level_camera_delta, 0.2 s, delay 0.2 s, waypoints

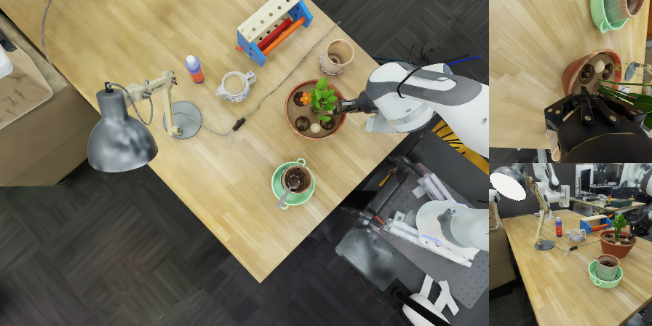R 314 938 262, -50 87 0, -87 -50 -6, 0. Camera 1051, 0 100 9, 100 0 0

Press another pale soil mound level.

R495506509496500502499
